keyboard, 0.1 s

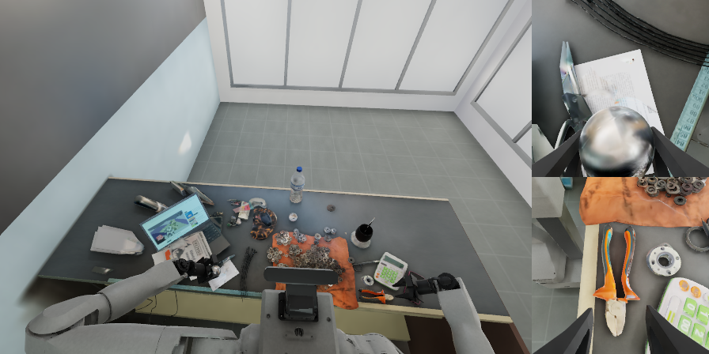R 588 1153 345, -70 71 7, 9 -1 100, 41. L -263 1183 447, 57 79 23, 38 -1 -92, 53. Camera 1247, -1 74 68, 100 1 0

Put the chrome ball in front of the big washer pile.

L> x41
